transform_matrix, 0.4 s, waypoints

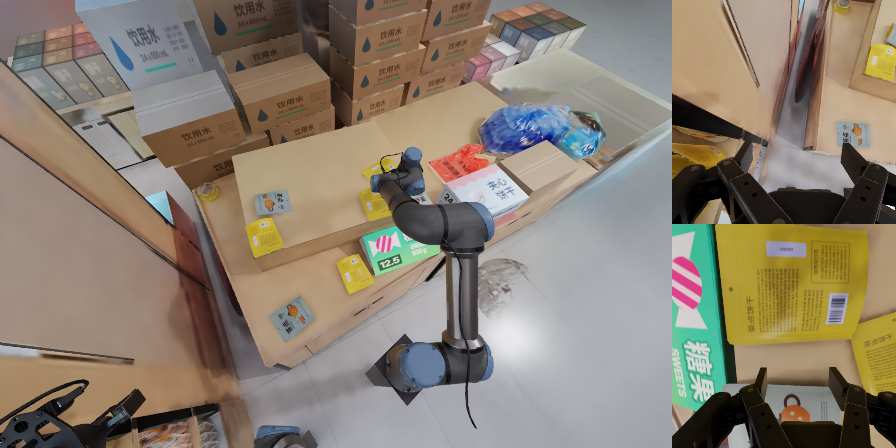R 592 -833 266, 15 -4 -99, 93 -32 15, 64. L 371 325 716, 48 -1 -88, -1 -100 1, 88. Camera 118 -54 1376, 40 -32 -86, -64 -77 0
right matrix: 0.325 0.934 0.147 0.592 0.946 -0.322 -0.042 -0.833 0.008 0.153 -0.988 0.266; gripper: 0.064
left matrix: 0.875 -0.011 0.483 0.371 -0.007 -1.000 -0.010 0.325 0.483 0.006 -0.875 0.716; gripper: 0.088

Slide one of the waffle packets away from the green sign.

right matrix: 0.305 0.943 0.134 0.595 0.952 -0.301 -0.048 -0.843 -0.005 0.142 -0.990 0.256
